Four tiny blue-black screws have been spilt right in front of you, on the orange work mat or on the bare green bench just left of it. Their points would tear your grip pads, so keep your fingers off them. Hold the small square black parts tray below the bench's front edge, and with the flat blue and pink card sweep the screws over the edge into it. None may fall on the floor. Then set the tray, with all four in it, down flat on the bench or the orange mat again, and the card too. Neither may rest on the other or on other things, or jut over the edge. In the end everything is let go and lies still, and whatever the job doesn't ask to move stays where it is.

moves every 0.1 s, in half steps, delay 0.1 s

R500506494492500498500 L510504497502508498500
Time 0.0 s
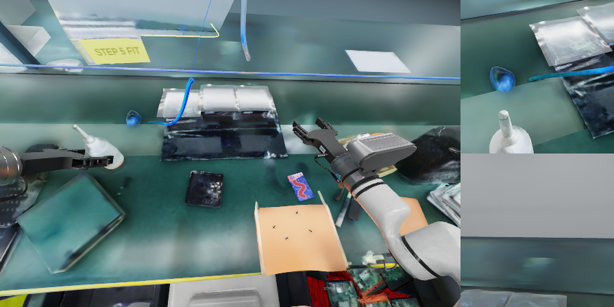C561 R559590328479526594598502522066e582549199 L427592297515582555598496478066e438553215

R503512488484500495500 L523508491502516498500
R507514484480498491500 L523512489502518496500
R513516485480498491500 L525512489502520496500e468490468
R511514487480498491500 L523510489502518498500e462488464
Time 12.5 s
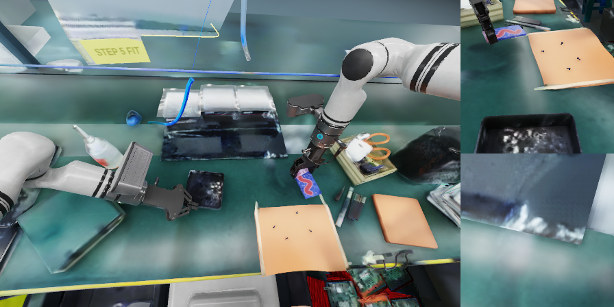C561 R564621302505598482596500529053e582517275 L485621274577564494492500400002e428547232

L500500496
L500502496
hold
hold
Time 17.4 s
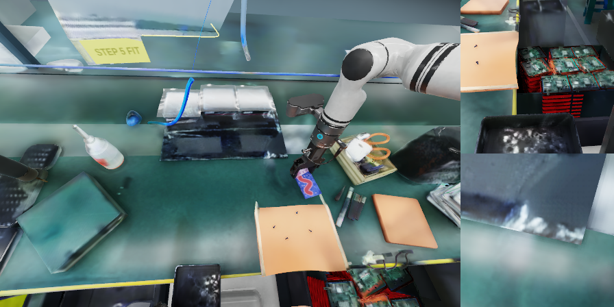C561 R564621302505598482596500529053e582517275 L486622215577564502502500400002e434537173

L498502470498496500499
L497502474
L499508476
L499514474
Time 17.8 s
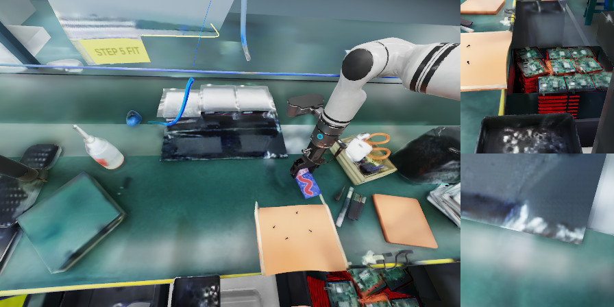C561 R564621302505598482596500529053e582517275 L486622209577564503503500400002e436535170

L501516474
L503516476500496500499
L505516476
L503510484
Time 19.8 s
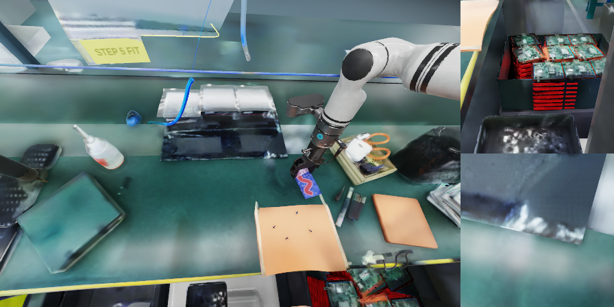C561 R564621302505598482596500529053e582517275 L492644204577564504505500400002e439543180

L523508515e494502506
L509508511
L513504511
L523502513
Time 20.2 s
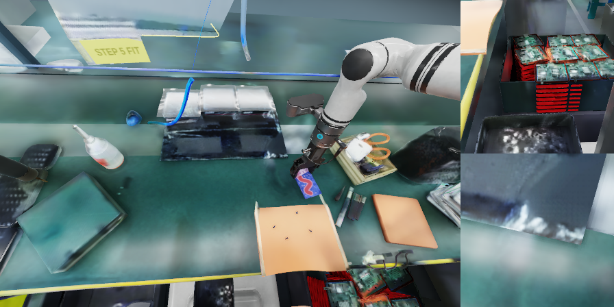C561 R564621302505598482596500529053e582517275 L496645206577564504505500400002e439544182

L525500515
L523500515e496500502
L523500513e492500504
L517502511
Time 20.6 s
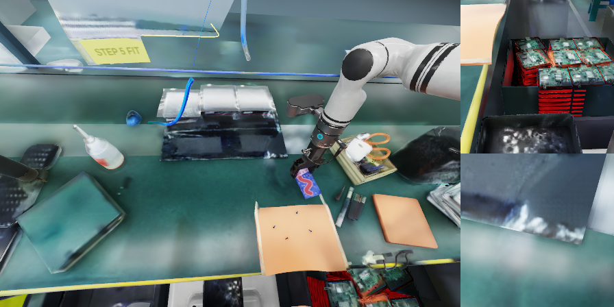C561 R564621302505598482596500529053e582517275 L502645209577564504505500400002e440545182

L520504509
L525502511
L529500512
L528500509
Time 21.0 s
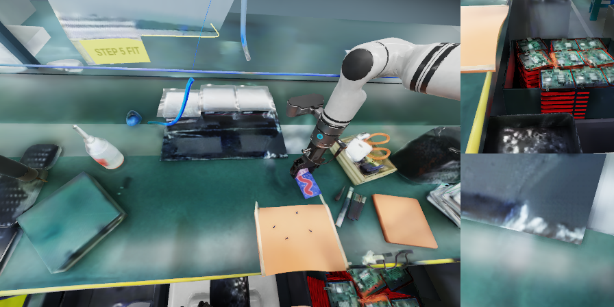C561 R564621302505598482596500529053e582517275 L507645211577564504505500400002e441546183

L522500507e490500503
R498500500 L522502505e488500505
R496500498502502500490 L518504505
R496502496504502500490 L522502503
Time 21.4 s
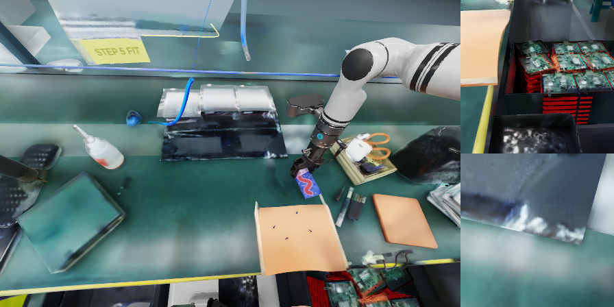C561 R563621301505598482596501528053e583517275 L512645213577564503505500400002e441546184

R502502496504502500490 L528500505
R504502498 L530500504
R502502498504504500490 L530500504e496502506
R498504496506504500490 L528500503e491504510
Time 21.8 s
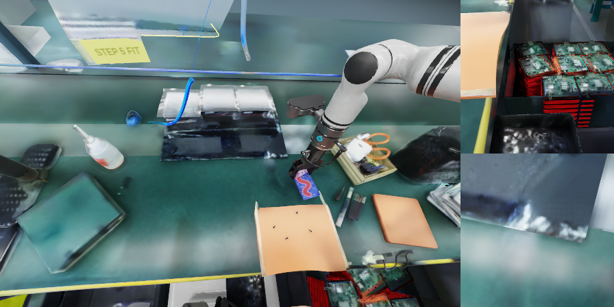C561 R562621301504599484596500526053e586517274 L519644213577563503505500400002e443547185

R500504494506504500490 L522504505
R500504496506504500490 L522504505
R500502496506504500490 L528500505
R498502494506506500490 L528500503
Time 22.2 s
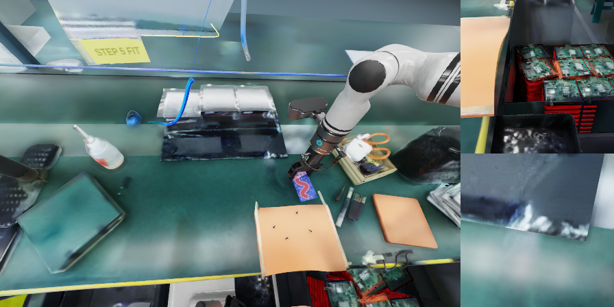C561 R561622300503599488597500524053e589517273 L523645214577564504505500400002e443548186

R498504494506504500490 L528500503e497506512
R500504494504504500490 L530502504e495506514
R498504494504504500490 L524504505
R498504496506504500490 L526502505
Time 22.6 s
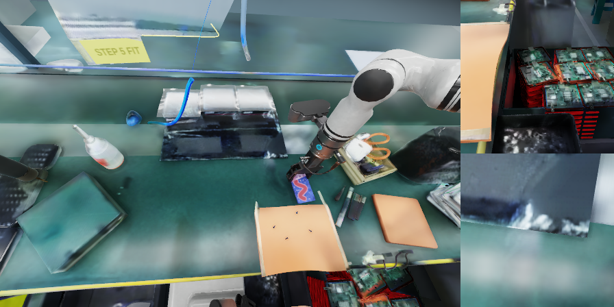C561 R560622298502600491598500520053e593517271 L530645214577564504505500400002e445549188

R498504494506504500490 L530500506
R500502494506504500490 L528500505
R498502496506504500490 L526500503e499506516
L516502503e489506517
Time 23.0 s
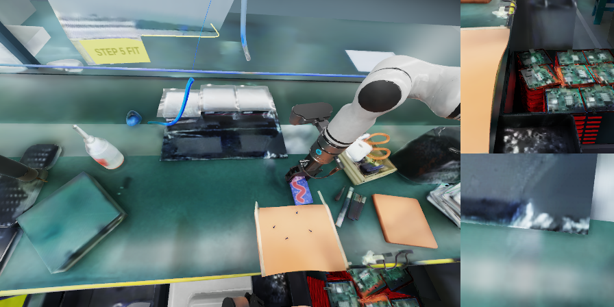C561 R560622297501600495599499517053e595518270 L535645215577564504505500400002e447550189

R500504498 L510502505
R500506496502502500490 L510504503
R498506496 L516502503
R498506496 L518500505
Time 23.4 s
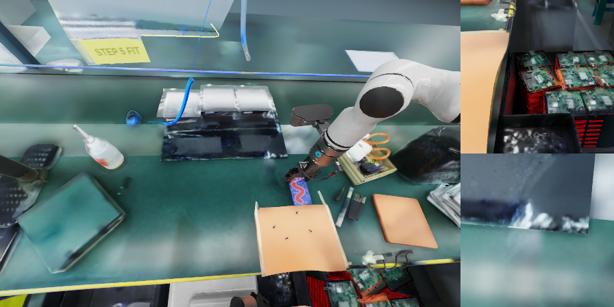C561 R559623296501600497599499515053e596518269 L539645215577564504505500400002e447551192

R498504498 L516500503e497504516
R496504496502502502490 L514500503e493506518
R496504496 L508504504
R500504496 L506504502
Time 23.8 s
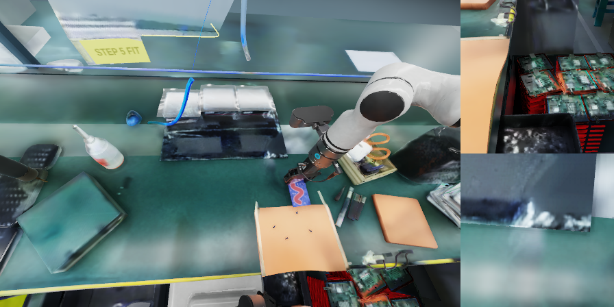C561 R559624296500600497599500514053e596519268 L542644216577564504505500400002e447551194

L510500503
R500504500 L508500502
L508500502
L508500502
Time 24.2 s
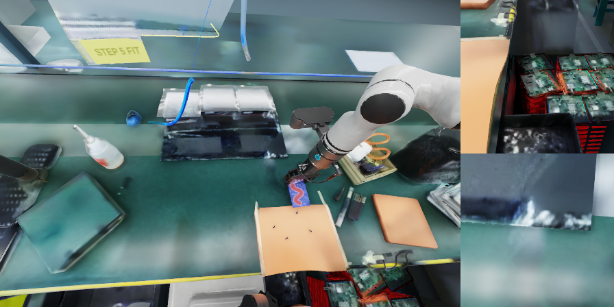C561 R559624296500600498599500514053e597519268 L544644216577564504505500400002e448552195

R500504498 L508502502e497504512
R500504498 L506502500e497504512
L506502504
L506502502
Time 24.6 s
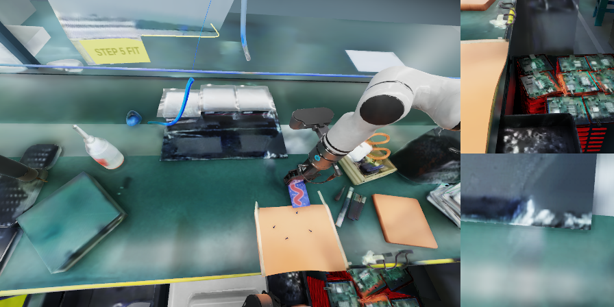C561 R559624296500600498599500514053e597519268 L545644216577564503505500400002e448552197

R500502498 L508500502
L506500502
R498502498 L506500504
L506502504
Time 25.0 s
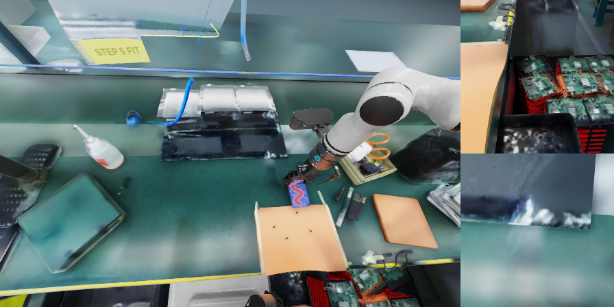C561 R559625295500600498599500514053e597519268 L547644216577564503505500400002e447553200

L504502504
L500502504
hold
hold
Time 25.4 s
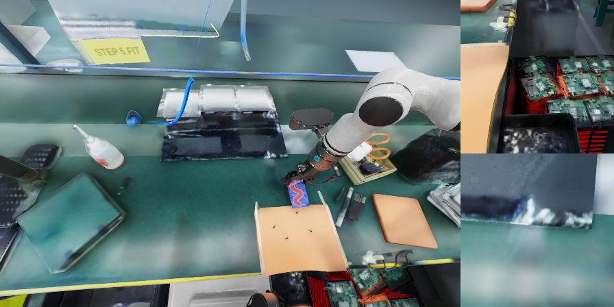C561 R559625295500600498599500514053e596519268 L548644216577564504505500400002e447553202

hold
R500506500
R498512500
R500516500
R500516500
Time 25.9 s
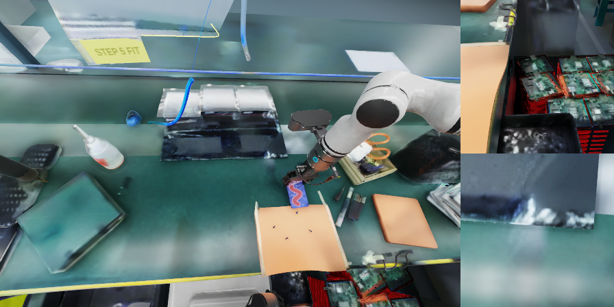C561 R558626295500600498599500514053e596520268 L548644216577564504505500400002e447553202

R502510494
R503504488
R505500476
R508500470
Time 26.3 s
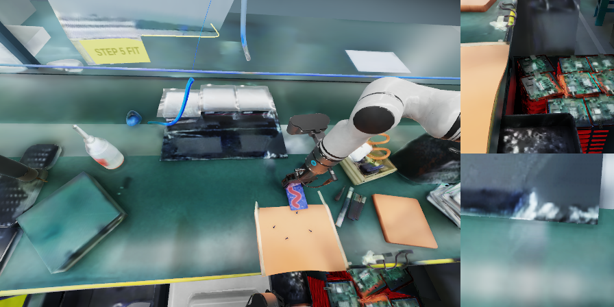C561 R558628294500600498599500514053e596521267 L548644216577564504505500400002e447553202

R510500464
R512500463
R520500467500514498490
R528500471500530498490
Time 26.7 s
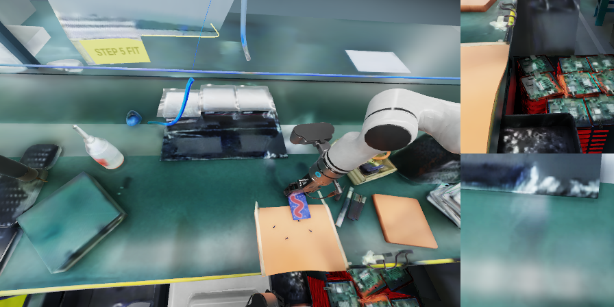C561 R559628286500600498599500512053e600521264 L548644216577564504505500400002e447553202

R532500470500534498490
R530500470500534498490
R526500467500532500490
R522500467500534500490
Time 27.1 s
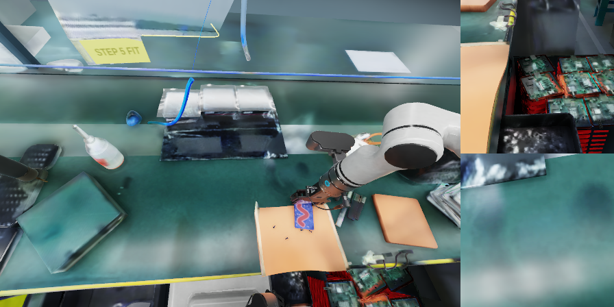C561 R564628279500600498599500485053e606523257 L548644216577564504505500400002e447553202

R520500465500534498490
R518500465500534498490
R516500463500534500490
R516500463500534500490
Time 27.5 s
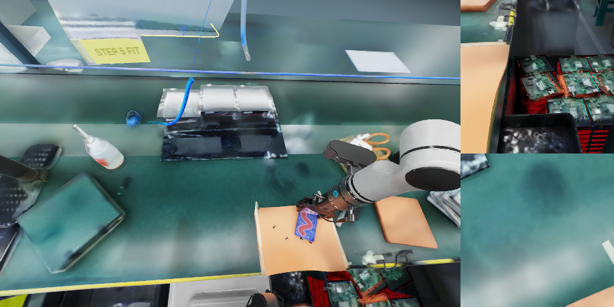C561 R567628273499600498593500462053e610524251 L548644216577564504505500400002e447553202

R502500462500518500490
R490500463
R480502459
R476502455
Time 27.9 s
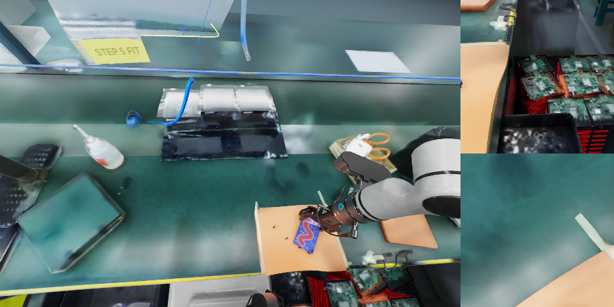C561 R566628265499600499588500452053e612526246 L548644216577564504505500400002e447553202

R474500453
R474500453
R476502453
R476502453
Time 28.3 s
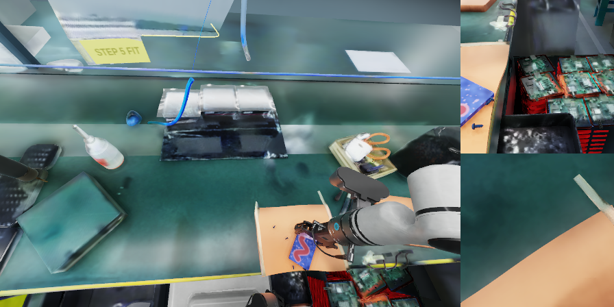C561 R561628256499600499588500452053e610531242 L548644216577564504505500400002e447553202

R474502453
R474500453
R487486479
R502472504
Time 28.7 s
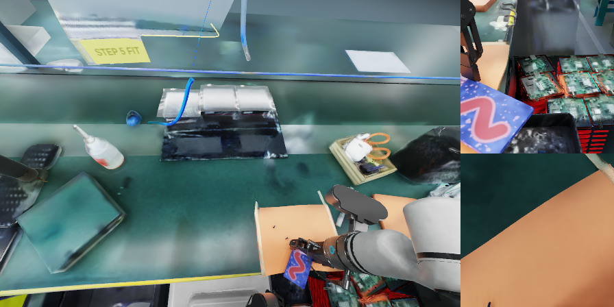C561 R556628247499600498588500452053e608534239 L548644216577564504505500400002e447553202

R520456533
R530446544
R522466533
R512490509
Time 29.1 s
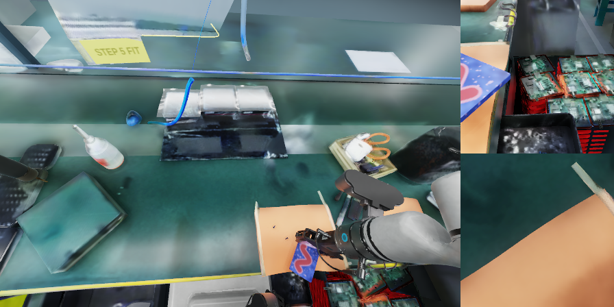C561 R559620252499600499588501452053e611530242 L548644216577564504505500400002e447553202

R504500498
hold
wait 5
R498500506500498498490e494504506
R491504524502490498490e487508511
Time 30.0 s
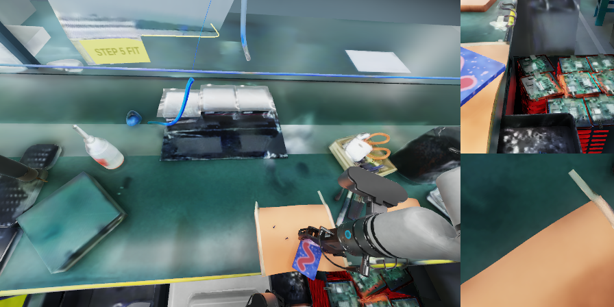C561 R560619253500600498588499453053e610530243 L548644216577564504505500400002e447553202

R478510543506480500490e479512519
R469512560508472500490e471514524
R460514574508464500490e460518530
R452512578508460500490e454518534
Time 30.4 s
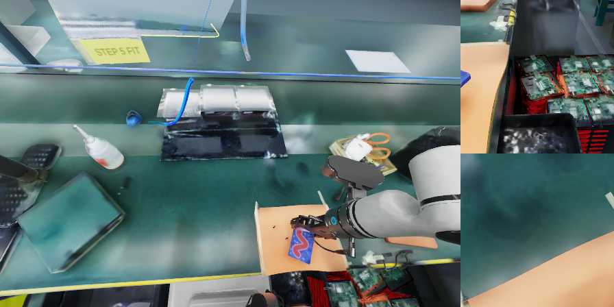C561 R556621263501600502595500469053e606532247 L548644216577564504505500400002e447553202

R446510571508460500490e450518533
R442508567506460502490e446516531
R443508561504460500490e446514529
R445506547502464500490e446512527
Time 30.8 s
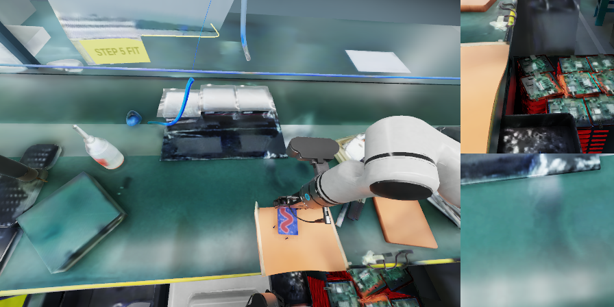C561 R546624280500600507600500503053e595536254 L548644216577564504505500400002e447553202

R448504533502468500490e455510522
R461502524500476500490e465506514
R473500515500486500490e477504509
R488500503e492502504
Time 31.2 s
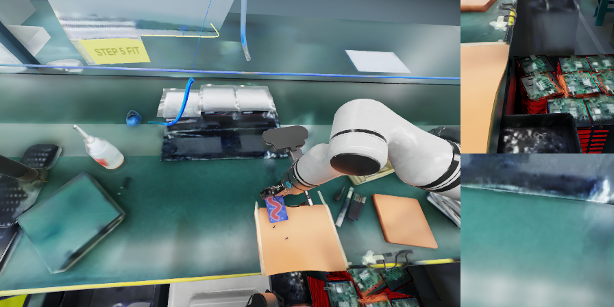C561 R539625285499600508598500520053e588537258 L548644216577564504505500400002e447553202

hold
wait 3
R500504498
R500506500
R500506500
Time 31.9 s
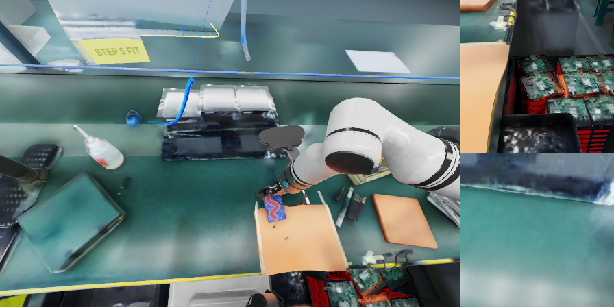C561 R538625285499600508598499521053e587537258 L548644216577564504505500400002e447553202

R500506500
R500508500
R498508500
R498508500
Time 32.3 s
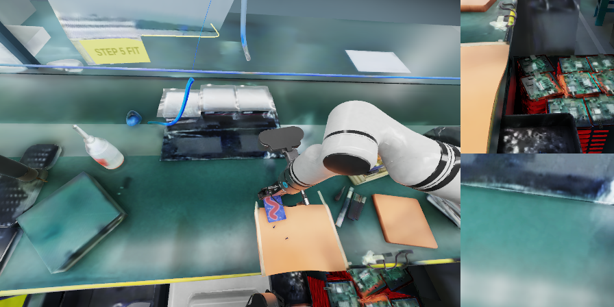C561 R538626285499600508598499521053e587537258 L548644216577564504505500400002e447553202

R498506500
R500506500
R500500500
R500500500
